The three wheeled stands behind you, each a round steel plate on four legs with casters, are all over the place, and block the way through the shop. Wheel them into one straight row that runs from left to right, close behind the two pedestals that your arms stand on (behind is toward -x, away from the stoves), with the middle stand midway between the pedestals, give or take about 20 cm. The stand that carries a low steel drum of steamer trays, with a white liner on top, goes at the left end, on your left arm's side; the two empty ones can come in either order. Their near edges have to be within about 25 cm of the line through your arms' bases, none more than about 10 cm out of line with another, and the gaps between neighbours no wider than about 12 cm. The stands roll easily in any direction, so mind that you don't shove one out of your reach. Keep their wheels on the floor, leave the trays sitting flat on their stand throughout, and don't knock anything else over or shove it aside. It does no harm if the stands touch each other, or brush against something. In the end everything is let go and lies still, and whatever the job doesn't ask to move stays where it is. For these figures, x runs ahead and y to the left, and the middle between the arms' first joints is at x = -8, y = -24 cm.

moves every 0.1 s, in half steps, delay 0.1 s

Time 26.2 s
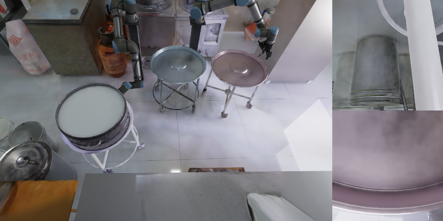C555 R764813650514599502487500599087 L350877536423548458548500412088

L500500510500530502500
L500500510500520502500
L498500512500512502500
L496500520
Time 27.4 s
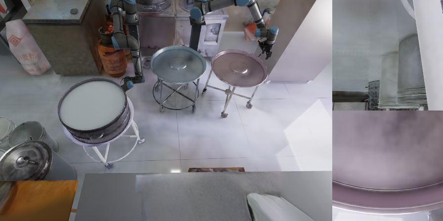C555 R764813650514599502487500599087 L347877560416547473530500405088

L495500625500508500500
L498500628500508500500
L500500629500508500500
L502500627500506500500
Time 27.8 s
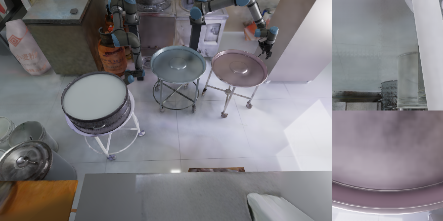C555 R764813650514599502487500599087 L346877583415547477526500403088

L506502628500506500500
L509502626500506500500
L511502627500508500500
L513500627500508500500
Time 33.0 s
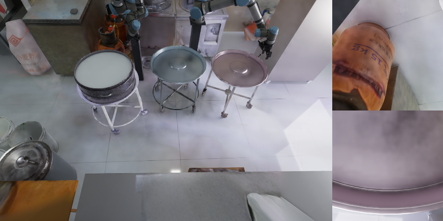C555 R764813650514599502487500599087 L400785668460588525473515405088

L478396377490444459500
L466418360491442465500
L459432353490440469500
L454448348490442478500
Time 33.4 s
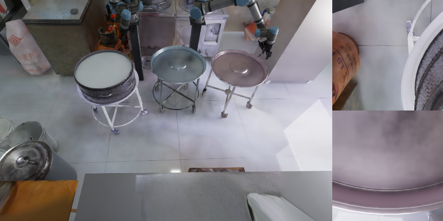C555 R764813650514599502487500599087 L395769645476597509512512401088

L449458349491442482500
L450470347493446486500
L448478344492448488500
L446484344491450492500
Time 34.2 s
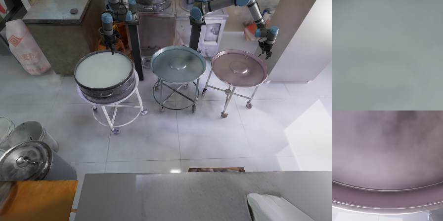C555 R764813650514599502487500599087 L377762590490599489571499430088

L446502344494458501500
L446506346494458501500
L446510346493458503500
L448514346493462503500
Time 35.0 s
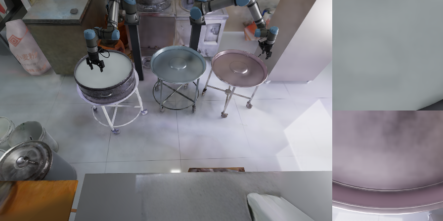C555 R764813650514599502487500599087 L358768534496598479596498472088

L458534359495478505500
L467536381497484504500
L474534401498488502500
L483528433
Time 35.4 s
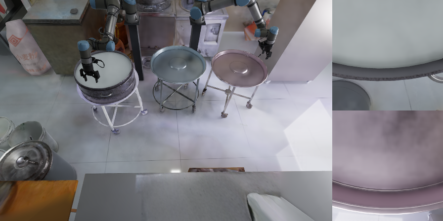C555 R764813650514599502487500599087 L352775511496597477599500484088

L488520449
L493510476
L494502489
L496496499
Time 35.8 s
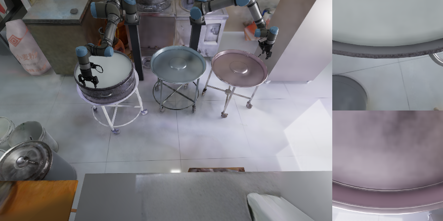C555 R764813650514599502487500599087 L351778505497597476599500485088

L496494497
L496494497
L498496500
hold
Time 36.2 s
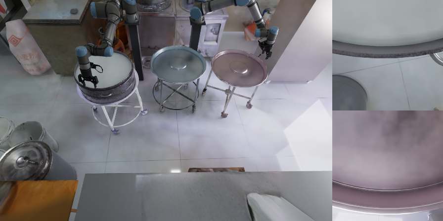C555 R764813650514599502487500599087 L351778505497597476599500485088

hold
L500494498
L500496498
L500496498
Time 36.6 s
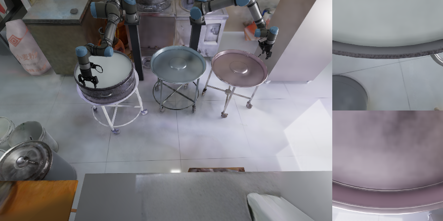C555 R764813650514599502487500599087 L351778505497597476599500484088

hold
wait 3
L489516496
L477534493498504502500
L471558492
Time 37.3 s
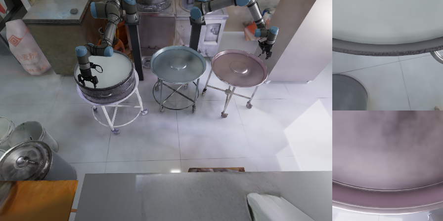C555 R764813650514599502487500599087 L349779504496597475599500484088

L474574497498504502500
L485578501
L493576503
L500564510
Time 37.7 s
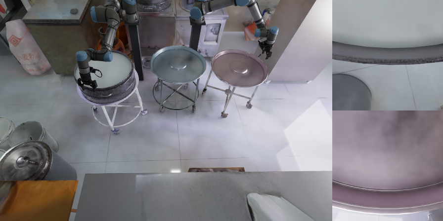C555 R764813650514599502487500599087 L346790503495596474598500482088

L501554515
L502534521
L502518519
L502506521
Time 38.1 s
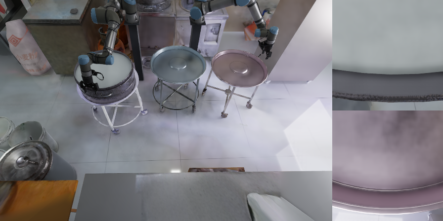C555 R764813650514599502487500599087 L347798506495597474598500482088

L502504521
L503502523
L503502523
L507502536502500498500
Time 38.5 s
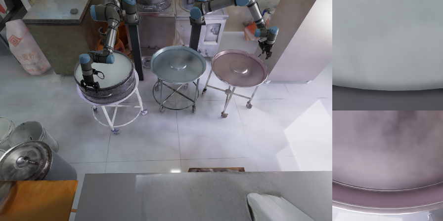C555 R764813650514599502487500599087 L347798510495597474598500482088

L509502547504500499500
L514506572509500498500
L516506583509502498500
L520506600511500498500
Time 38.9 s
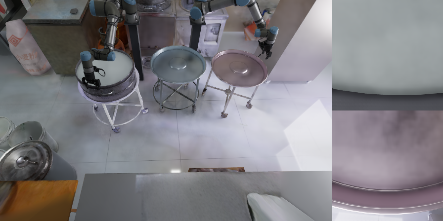C555 R764813650514599502487500599087 L349797521496597477598500482088

L523506609509500498500
L523506615511500498500
L523506617511500498500
L521506615511500498500
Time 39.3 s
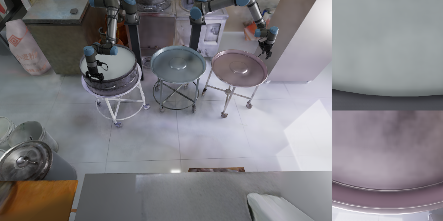C555 R764813650514599502487500599087 L352798540497599483598500482088

L522504613509500498500
L520504602509500498500
L520504592508500500500
L516502573506498499500
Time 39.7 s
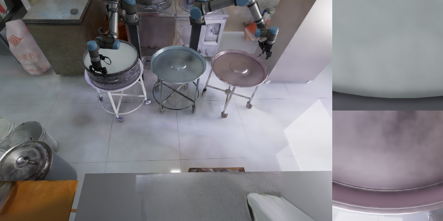C555 R764813650514599502487500599087 L356798559498599488598500482088

L513502564506500499500
L509504547
L506504540
L504504521
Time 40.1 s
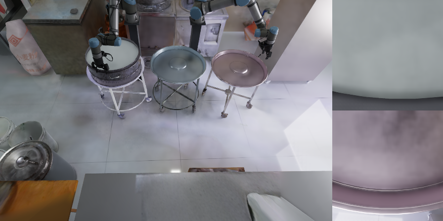C555 R764813650514599502487500599087 L358798568498600491598500482088

L504502511
L502502502
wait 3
L500490492
L498476481
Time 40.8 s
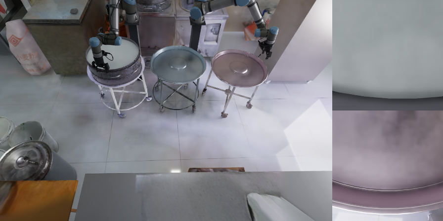C555 R764813650514599502487500599087 L358798570498600491598500482088

L495448473
L495430473
L495408474
L495396474
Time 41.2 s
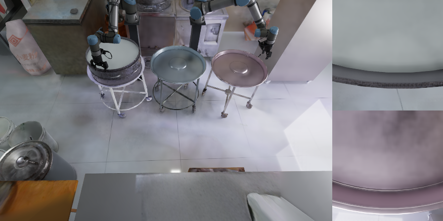C555 R764813650514599502487500599087 L357787565498600491598500482088

L495400476
L494414480
L495440487
L496452489
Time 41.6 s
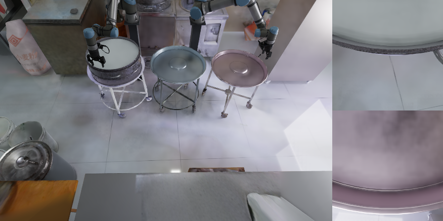C555 R764813650514599502487500599087 L357771561498600491598500482088

L499476494
L499488496
hold
hold
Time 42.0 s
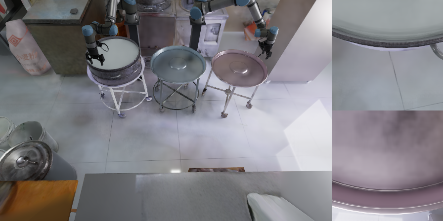C555 R764813650514599502487500599087 L356768561498600491598500482088

hold
hold
hold
hold
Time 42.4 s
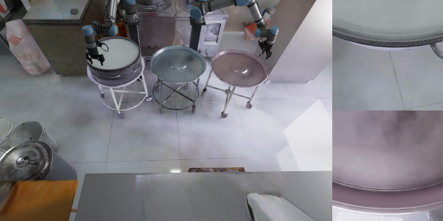C555 R764813650514599502487500599087 L356768561498600491598500482088

hold
hold
hold
hold
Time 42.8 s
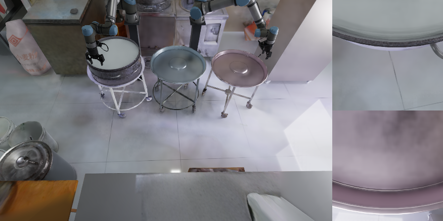C555 R764813650514599502487500599087 L356767561498600491598500482088

hold
hold
hold
hold
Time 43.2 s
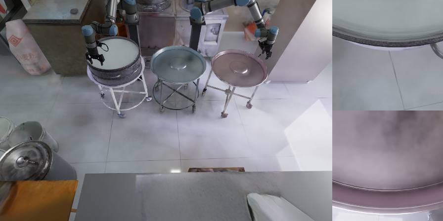C555 R764813650514599502487500599087 L356767561498600491598500482088

done
